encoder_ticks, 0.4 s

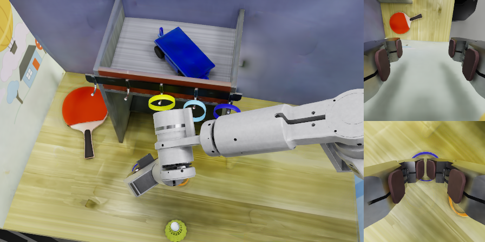R joints -18 109 144 64 -121 42 65, 427 122 18, 30 29 -91, 67 -74 -2, 20. L joints 143 -53 4 62 -111 -120 -122, 427 433 514, -1 -3 -100, -100 0 1, 102. Camera 61 -51 1092, 45 7 -89, 15 -99 0
1841,3292,3684,2782,668,2521,2788,20,3670,1441,2088,2759,784,681,656,102

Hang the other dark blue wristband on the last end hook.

1837,3280,3686,2848,602,2557,2859,20,3670,1441,2088,2759,784,681,656,102
